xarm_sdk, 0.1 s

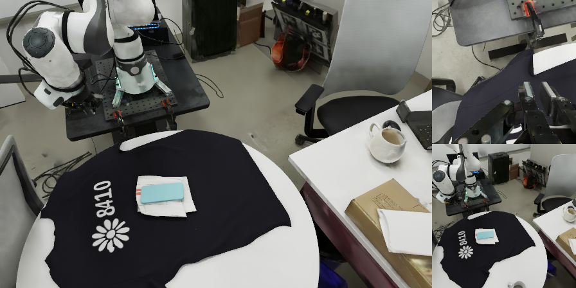R 322 -179 218, -37 6 -93, 21 98 -2, 15. Camera 1165 -41 883, -63 22 -74, 34 94 -1
arm.set_servo_cartesian([322.0, -178.5, 218.1, -179.0, -22.1, 167.7])
arm.set_gripper_position(146)

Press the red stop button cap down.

arm.set_servo_cartesian([246.4, -213.1, 230.7, -179.8, -18.7, 153.8])
arm.set_gripper_position(87)
